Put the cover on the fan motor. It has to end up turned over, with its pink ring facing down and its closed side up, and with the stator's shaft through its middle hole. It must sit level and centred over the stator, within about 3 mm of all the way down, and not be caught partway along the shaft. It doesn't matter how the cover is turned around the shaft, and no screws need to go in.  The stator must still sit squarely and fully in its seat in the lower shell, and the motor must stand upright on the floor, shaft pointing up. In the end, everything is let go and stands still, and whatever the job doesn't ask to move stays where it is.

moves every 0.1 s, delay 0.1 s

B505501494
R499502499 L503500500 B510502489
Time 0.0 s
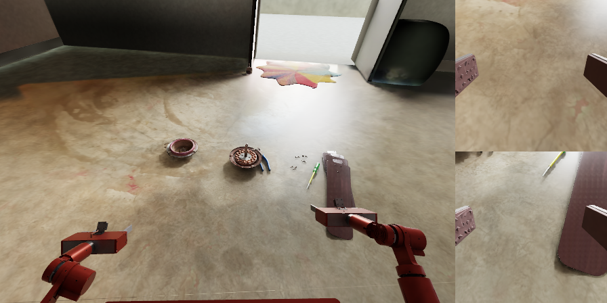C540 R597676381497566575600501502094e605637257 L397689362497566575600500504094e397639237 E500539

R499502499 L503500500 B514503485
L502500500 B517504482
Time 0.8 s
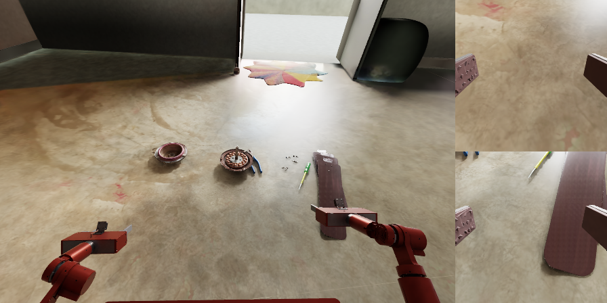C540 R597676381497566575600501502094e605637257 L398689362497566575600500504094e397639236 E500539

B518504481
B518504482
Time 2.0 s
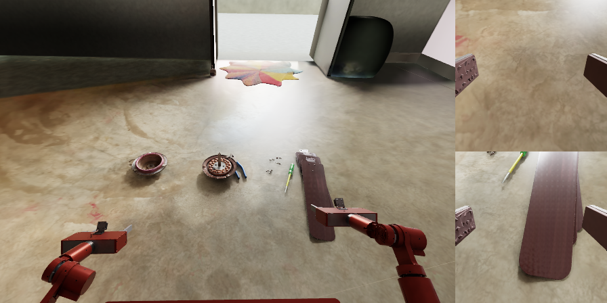C540 R597676381497566575600501502094e605637257 L398689362497566575600500504094e397639236 E500539

B518505481
B518505481
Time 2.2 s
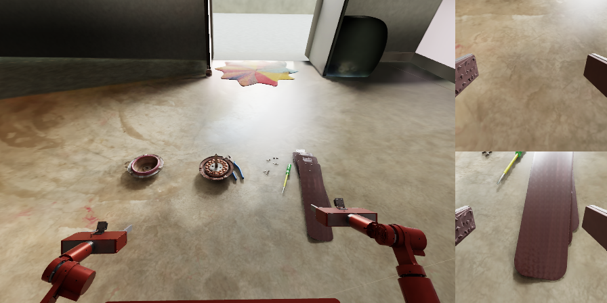C540 R597676381497566575600501502094e605637257 L398689362497566575600500504094e397639237 E500539

B518505481
B518505481
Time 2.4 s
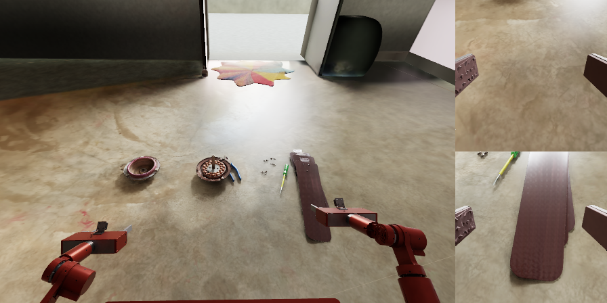C540 R597676381497566575600501502094e605637257 L398689362497566575600500504094e397639236 E500539

B518505481
B518505482
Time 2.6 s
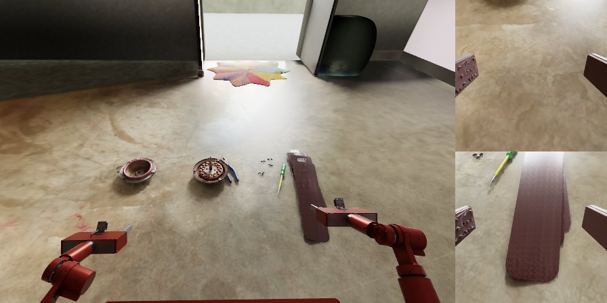C540 R597676381497566575600501502094e605637257 L398689362497566575600500504094e397639237 E500539

B518505481
B518504482
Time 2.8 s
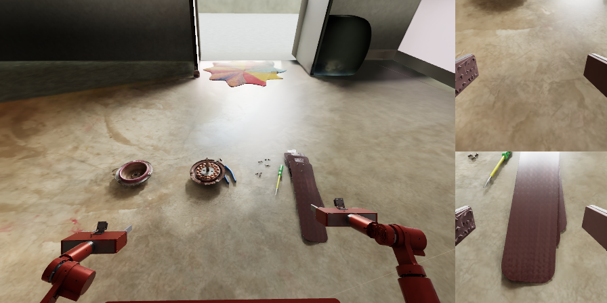C540 R597676381497566575600501502094e605637257 L398689362497566575600500504094e397639237 E500539

B518504481
B518504481
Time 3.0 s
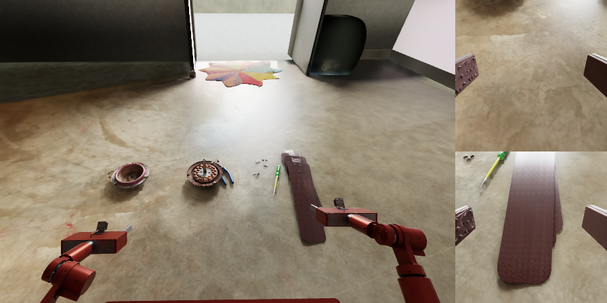C540 R597676381497566575600501502094e605637257 L398689362497566575600500504094e397639237 E500539

B519504481
B519504481
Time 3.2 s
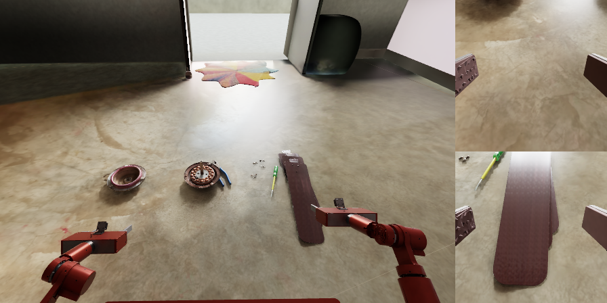C540 R597676381497566575600501502094e605637257 L398689362497566575600500504094e397639237 E500539

B519504481
B519504481
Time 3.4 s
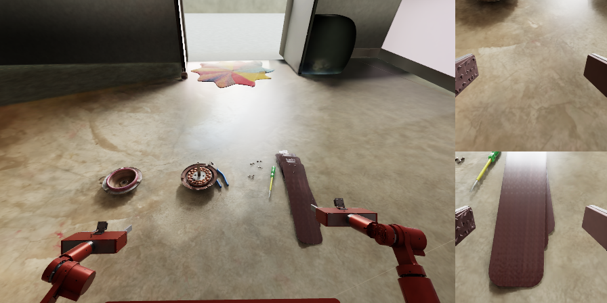C540 R597676381497566575600501502094e605637257 L398689362497566575600500504094e397639236 E500539

B518504481
B518504481
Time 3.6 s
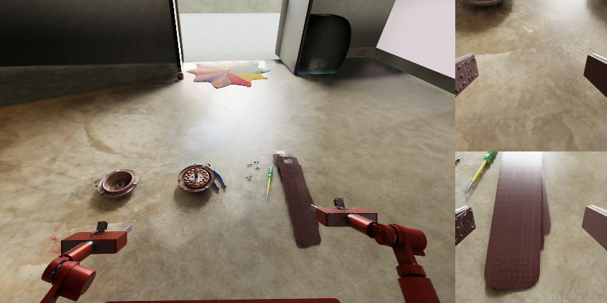C540 R597676381497566575600501502094e605637257 L398689362497566575600500504094e397639236 E500539

B518503481
B518503481
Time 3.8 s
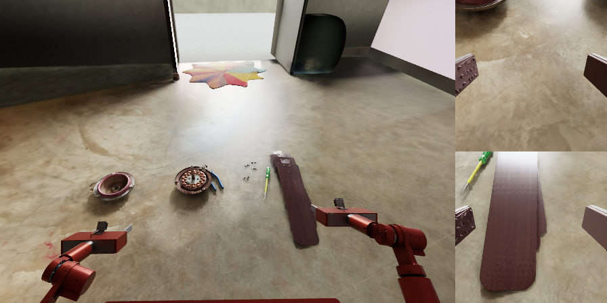C540 R597676381497566575600501502094e605637257 L398689362497566575600500504094e397639237 E500539

B519503482
B519503481
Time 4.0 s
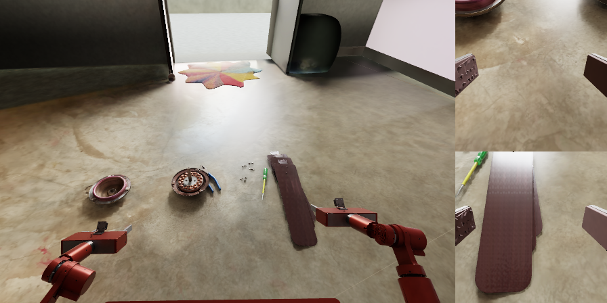C540 R597676381497566575600501502094e605637257 L398689362497566575600500504094e397639237 E500539

B519504481
B519504481
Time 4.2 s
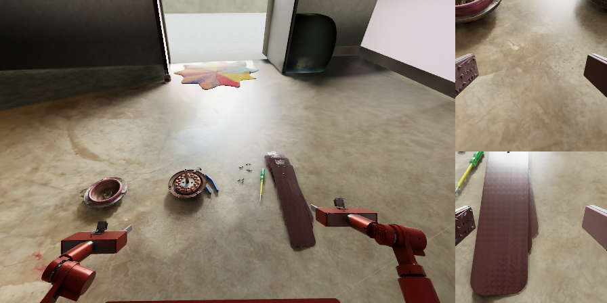C540 R597676381497566575600501502094e605637257 L398689362497566575600500504094e397639237 E500539

B518504481
B518504481
